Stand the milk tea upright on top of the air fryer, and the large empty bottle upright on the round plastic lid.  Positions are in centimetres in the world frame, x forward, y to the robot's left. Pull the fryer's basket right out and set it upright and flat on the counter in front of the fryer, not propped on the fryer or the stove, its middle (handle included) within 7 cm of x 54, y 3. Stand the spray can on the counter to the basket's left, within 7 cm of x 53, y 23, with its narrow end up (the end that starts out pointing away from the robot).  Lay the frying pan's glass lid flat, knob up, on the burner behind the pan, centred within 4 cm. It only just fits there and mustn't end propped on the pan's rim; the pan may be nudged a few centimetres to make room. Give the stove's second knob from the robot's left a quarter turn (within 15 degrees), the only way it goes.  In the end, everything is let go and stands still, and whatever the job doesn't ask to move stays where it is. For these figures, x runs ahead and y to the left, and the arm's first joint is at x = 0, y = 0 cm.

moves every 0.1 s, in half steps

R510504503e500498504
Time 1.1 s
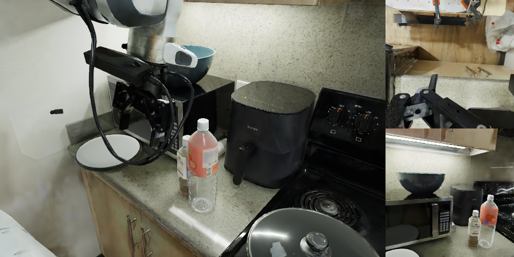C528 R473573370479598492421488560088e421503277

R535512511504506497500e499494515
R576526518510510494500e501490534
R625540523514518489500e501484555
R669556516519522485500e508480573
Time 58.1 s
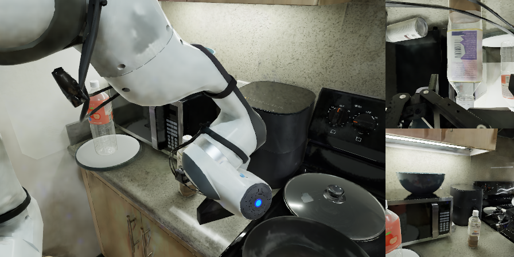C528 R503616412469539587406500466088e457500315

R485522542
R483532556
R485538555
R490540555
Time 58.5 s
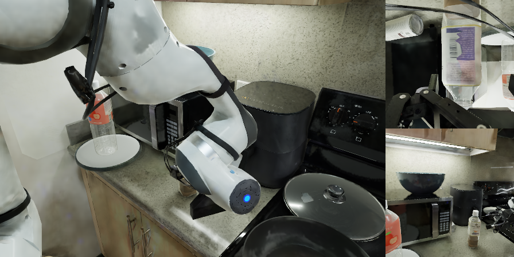C528 R499617418469538587406500466088e457501317

R499538551
R504536549
R509534545
R509532540
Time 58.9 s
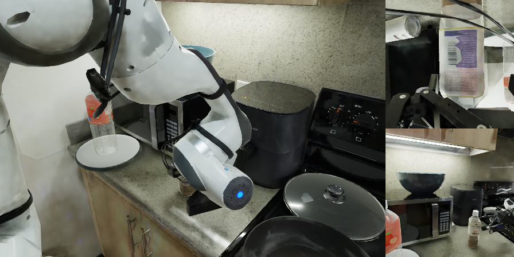C528 R497620422469538587406499466088e460502319

R510530537
R509528536
R507528535
R507526535
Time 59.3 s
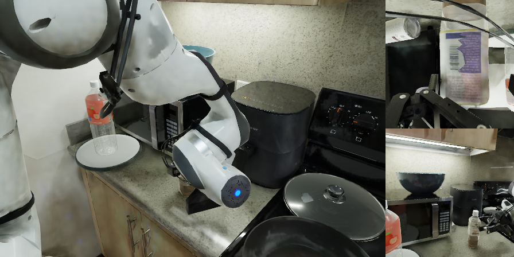C528 R496621425469538587406499466088e461503321

R507526530
R510524525
R511522522
R513520518
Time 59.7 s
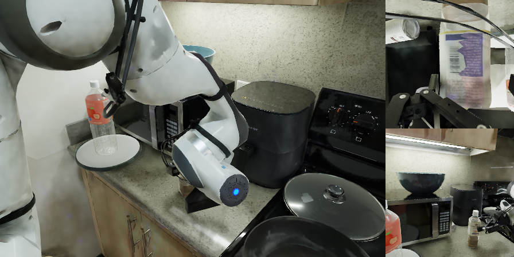C528 R496622427469538587406499466088e462503322

R513518518
R510516516
R508512511
R504508505
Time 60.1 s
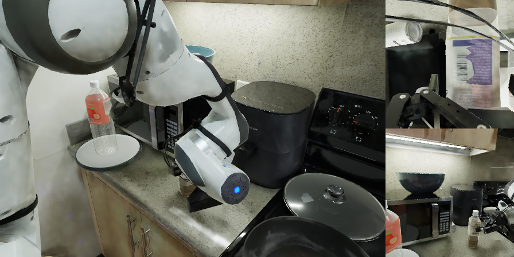C528 R497624429469539587406500466088e464504324

R504502500
hold
R500496496
R499496497
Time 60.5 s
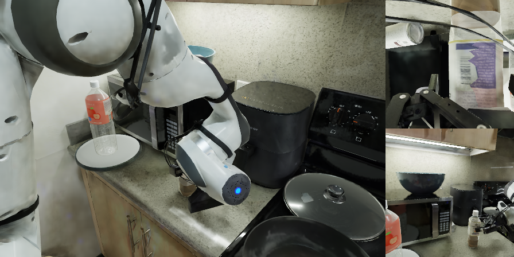C528 R498625429469539587406500466088e465505324

R497496496
R497496496
R497496496
R497496496
R497496496
R497496496
R497496496
R497496496
R497496496
R497498496
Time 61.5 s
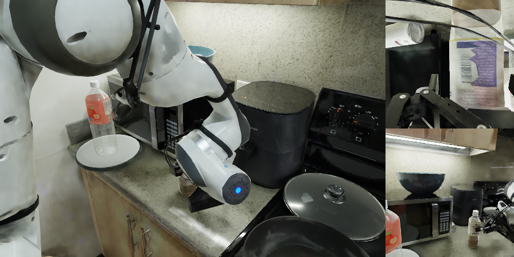C528 R498624429469539587406500466088e465505324

R496498495
R496500495
R496500498
hold
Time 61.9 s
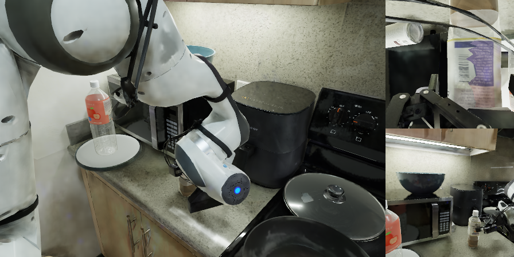C528 R497624429469539587406500466088e465505324

hold
hold
hold
R499500502499500502460
R501500503499500502460
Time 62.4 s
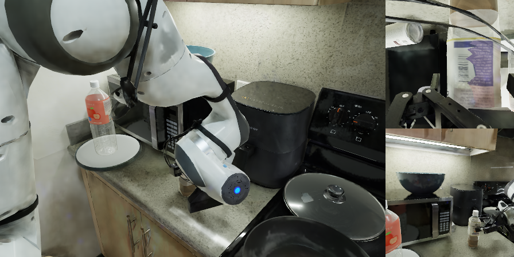C528 R497624429469539587406500466079e465505324

R501500503499500502460
R501500503499500502460
R501500503499500502460
R501502503499500502460
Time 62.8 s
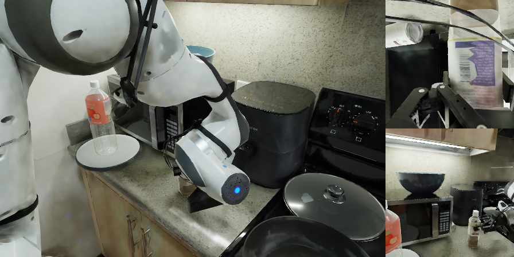C528 R497624429469539587406500466060e465504324

R501484503500500500460
R502468501500500500460
R506428501500502500490
R512392499500504500490
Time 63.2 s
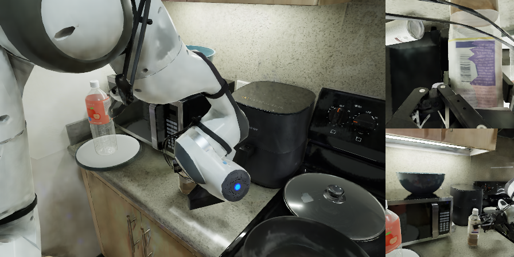C528 R498620430470539587405499468060e462503322

R528364494501512498490
R540350487502518496490
R555350481500524496490
R565358474499530497490
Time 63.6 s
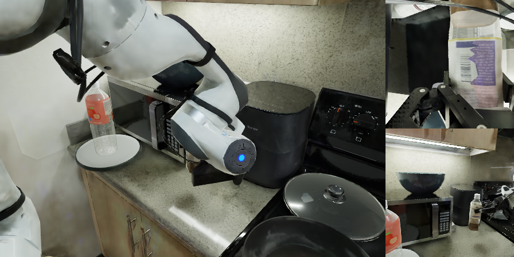C528 R506599430479537590403500477059e449499315

R569364475499534497490
R573368476501536498490
R576370478501538498490
R581368483503538499490
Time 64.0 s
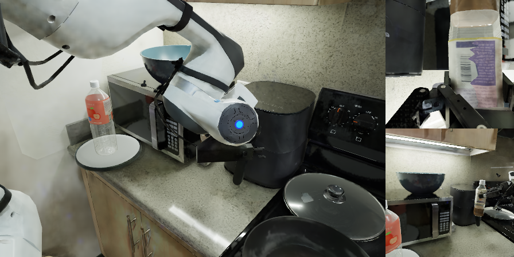C528 R517581426496538592400501495059e437498308

R584364489504540500490
R589362493505540498490
R593364493505540498490
R597364495505540498490
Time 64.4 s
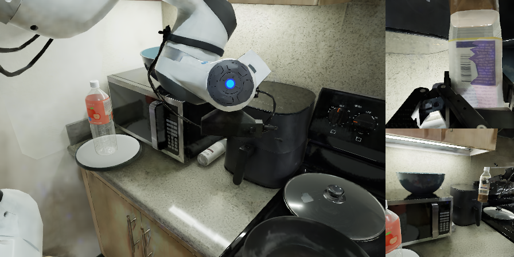C528 R530561424516537592401501516059e429498305

R606374498504542500490
R615384503504544500490
R606418529503534499490
R594448557501524498490
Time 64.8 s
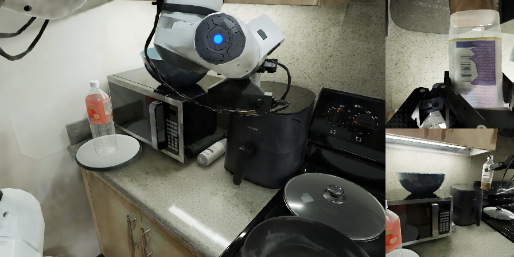C528 R542545423535534587407501537059e429498306

R590476579500516500490
R588494596499508502490
R586502604
R585504606
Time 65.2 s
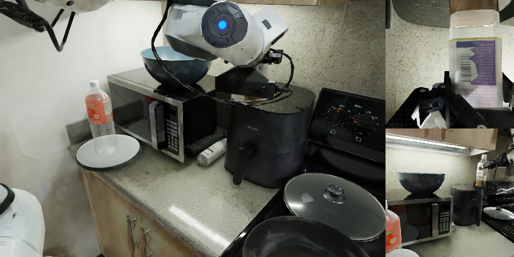C528 R549543434539535585409501541059e439498312

R572502584
R569502585
R566500583
R561498583
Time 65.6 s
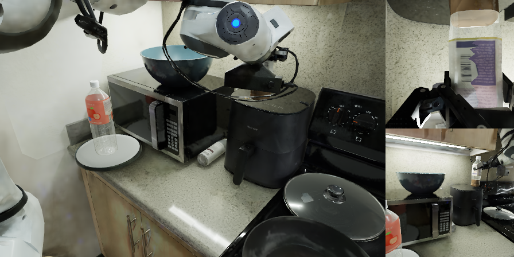C528 R556544444539535585409501541059e450500318

R552500569
R548510560
R543516551
R537516541
